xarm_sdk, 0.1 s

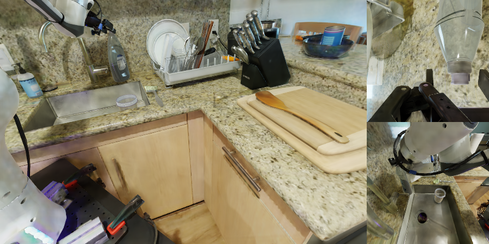R 690 502 428, 84 17 -52, -20 98 0, 58. Camera 44 -436 522, 66 51 -55, 57 -82 -7
arm.set_servo_cartesian([690.1, 501.7, 427.7, -179.6, 58.5, -168.2])
arm.set_gripper_position(558)

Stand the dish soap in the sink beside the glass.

arm.set_servo_cartesian([710.9, 512.2, 416.5, -179.7, 58.1, -167.5])
arm.set_gripper_position(556)
